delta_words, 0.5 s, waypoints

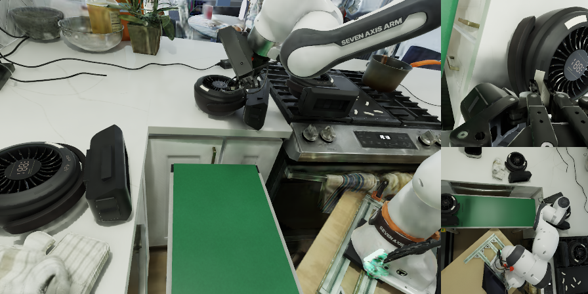R 105 321 698, -17 90 41, -41 -44 80, 11. Camera 486, 10 63 77, 99 -15 0

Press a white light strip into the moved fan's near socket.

R left 12 down 24 away 20 tipnear 1 cw 3 tipleft 1 close 11
